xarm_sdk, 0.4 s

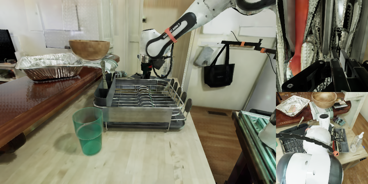R 671 -158 41, 0 -11 -99, -1 99 -11, 9. Camera 397 638 374, 35 -84 -42, -92 -40 4
arm.set_servo_cartesian([671.2, -157.7, 40.8, -173.9, -0.1, -179.3])
arm.set_gripper_position(87)

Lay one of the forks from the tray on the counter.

arm.set_servo_cartesian([675.2, -156.0, 80.0, -174.0, -0.1, -179.4])
arm.set_gripper_position(0)
